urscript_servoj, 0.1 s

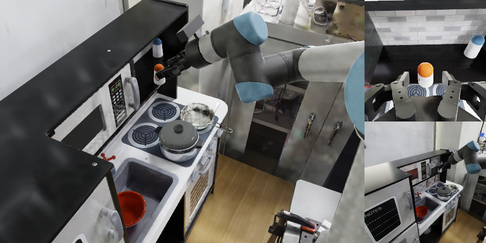R joints -224 -81 115 -168 -59 -28, 620 -235 263, 79 -4 -62, -5 -100 0, 56. Camera 279 425 772, 29 -66 -70, -91 -41 0
servoj([-3.9112, -1.4221, 2.0074, -2.9250, -1.0258, -0.4904])
rq_move(88)

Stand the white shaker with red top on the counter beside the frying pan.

servoj([-3.8878, -1.3661, 1.9835, -2.9666, -1.0436, -0.4678])
